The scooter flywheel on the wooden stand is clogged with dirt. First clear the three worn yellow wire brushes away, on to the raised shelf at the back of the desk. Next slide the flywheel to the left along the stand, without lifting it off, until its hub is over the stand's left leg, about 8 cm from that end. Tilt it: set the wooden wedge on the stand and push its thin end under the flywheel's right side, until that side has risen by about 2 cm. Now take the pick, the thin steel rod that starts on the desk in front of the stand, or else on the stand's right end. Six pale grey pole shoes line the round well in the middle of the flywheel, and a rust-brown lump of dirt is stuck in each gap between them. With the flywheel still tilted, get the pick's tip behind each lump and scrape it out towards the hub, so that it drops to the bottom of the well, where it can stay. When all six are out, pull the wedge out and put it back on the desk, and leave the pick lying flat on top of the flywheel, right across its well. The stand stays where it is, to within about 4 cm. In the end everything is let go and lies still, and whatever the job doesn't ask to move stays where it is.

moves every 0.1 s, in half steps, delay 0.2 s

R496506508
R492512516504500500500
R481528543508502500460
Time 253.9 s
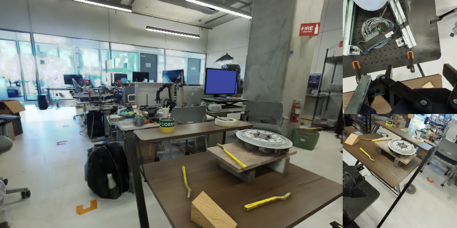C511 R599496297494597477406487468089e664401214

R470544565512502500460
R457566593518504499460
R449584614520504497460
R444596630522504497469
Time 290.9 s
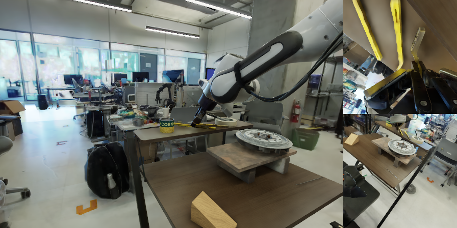C511 R527553441465584542467531411007e610464322

R486488498506494498493
R492492498504496498493
R498496500
hold
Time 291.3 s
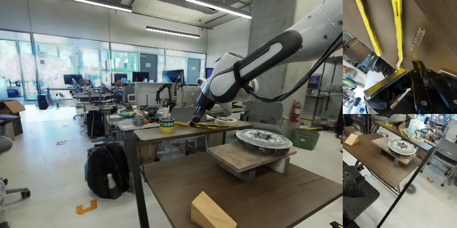C511 R525551441465583543469533411007e610464321

R504500502
R504500502
R504500502
R504500502
R504500502
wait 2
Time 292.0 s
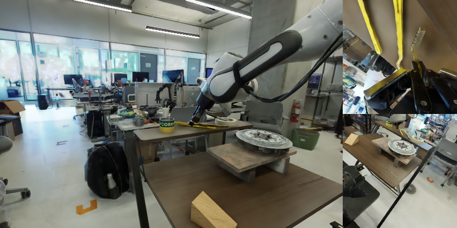C511 R525551441465583544470534411007e609464321

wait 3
R500506498
R500512498
R500512498500500500516
R500510498500500500516
R500508500500500500515
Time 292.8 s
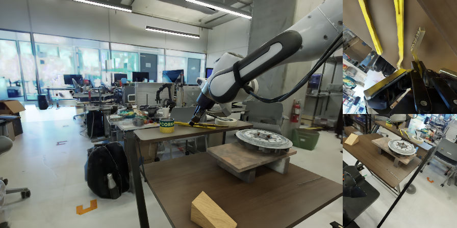C511 R525551442465583544470534411007e609464321

R498506500500500500506
R498504500
R498504500
R498504500
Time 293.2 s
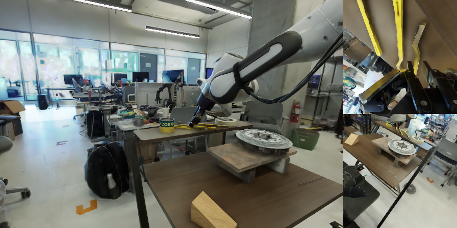C511 R525552441465583544470534411023e609465321

R498504500
hold
hold
hold
R498484500
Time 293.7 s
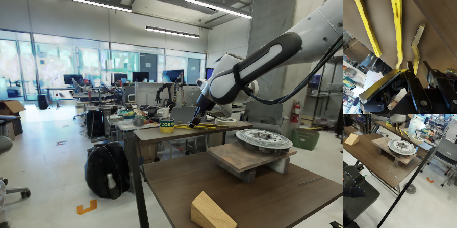C511 R526553441465583543470534411023e609465321

R498472500
R512450496498504500500
R526432489494506500500
R563428474484518500500
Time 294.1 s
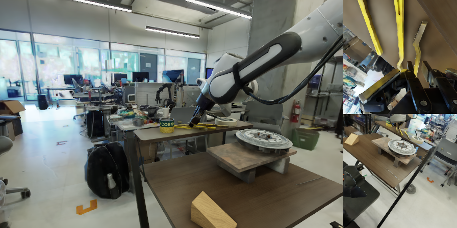C511 R525551442465583544470535411023e610464321

R599434457476526499500
R646462438464538499500
R678488419456546497500
R695504406452552497514
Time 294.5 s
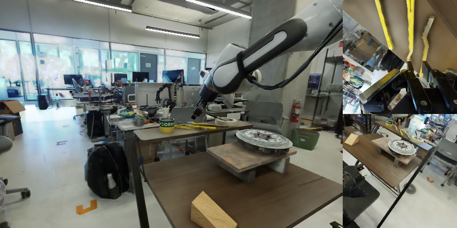C511 R530542444466583545463532413023e612457321

R701510396452554497514
R697510388454556497511
R695508386456556497500
R689506384458558495500
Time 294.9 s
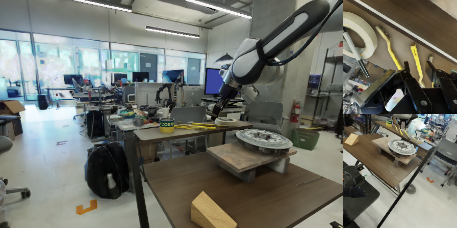C511 R555543439476590537442517420036e621442320

R685504384460558495500
R663500391464554495500
R643498400466548497500
R603494413474536499500
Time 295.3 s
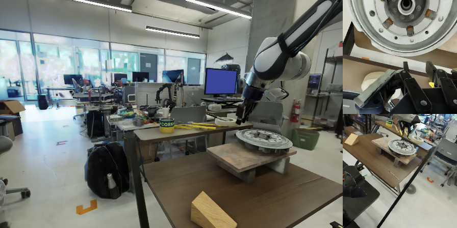C511 R582546431487595527423507437037e628431317

R572492424478526501500
R538490437484518502500
R518490445488512502500
R509490452490508502500
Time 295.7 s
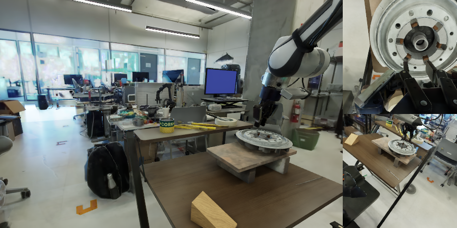C511 R598547425492598520414503450037e632426314

R507490454490506502500
R505488456490506502500
R505488458490506502500
R505488462492504500500
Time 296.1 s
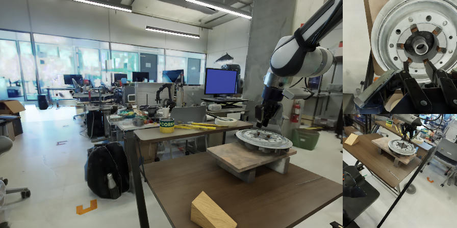C511 R599547424492598519413502452037e633425314

R503492472
R501498480
R500504490
R498506498
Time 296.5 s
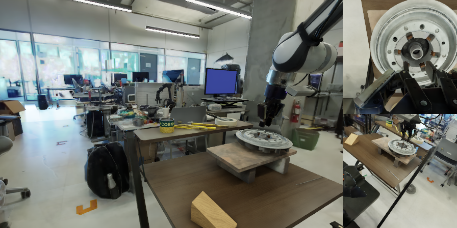C511 R600545419492598516412500453037e633422312

R496506504
R496504508
R496502508
R496502508
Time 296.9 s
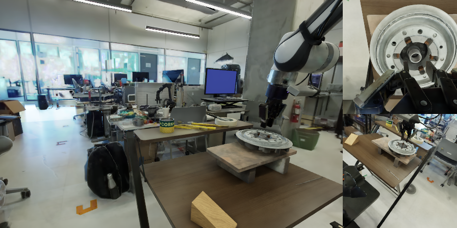C511 R600545418492599515411500453037e633421311

R496502508
R496502508
R498502510
R498502510
R498502510
R500504508
R500504506
R500504504
R500504502
hold
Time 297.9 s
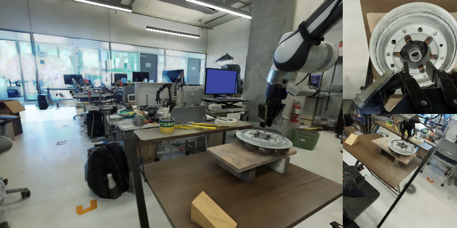C511 R600545418492599515411500454037e633421311

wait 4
R500504500
R498508500
R494520502
R492532502
R492542504
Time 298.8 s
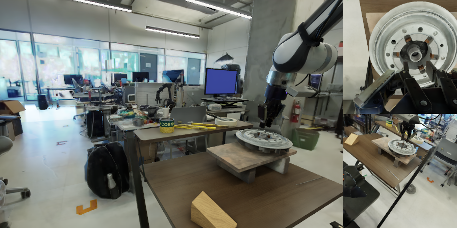C511 R600546419492599515411500454037e633422312

R494546506
R496546506
R496542506
R498536504
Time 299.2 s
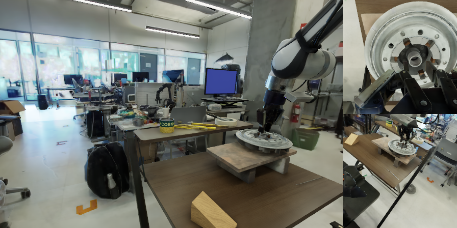C511 R599551418492599514412499453037e633424313

R500532502
R500522500
R502516498
R502508500
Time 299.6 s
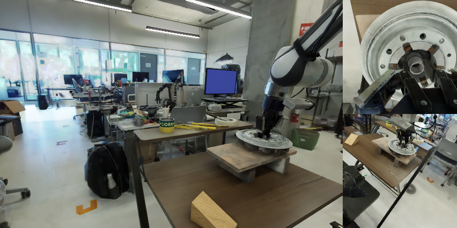C511 R598557418491599514411499454037e632428316

R502504500
hold
hold
R502500500504498498463
